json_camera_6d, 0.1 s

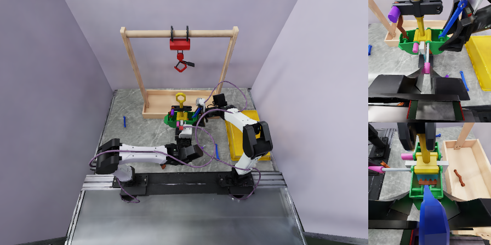R 62 -22 955, -93 16 33, 5 -85 53, 70. L 3 73 859, 5 -67 74, 100 4 -3, 16. Camera 968, 0 -53 -85
{"right": {"position": [0.062, -0.022, 0.955], "rotation": [-0.361, -0.511, -0.780, 0.046, -0.845, 0.533], "gripper": 0.070}, "left": {"position": [0.003, 0.073, 0.859], "rotation": [0.011, -0.739, -0.673, 0.999, 0.043, -0.031], "gripper": 0.016}}

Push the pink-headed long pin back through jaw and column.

{"right": {"position": [0.062, -0.022, 0.954], "rotation": [-0.361, -0.512, -0.780, 0.046, -0.845, 0.533], "gripper": 0.029}, "left": {"position": [0.005, 0.066, 0.863], "rotation": [0.071, -0.738, -0.671, 0.997, 0.075, 0.023], "gripper": 0.000}}
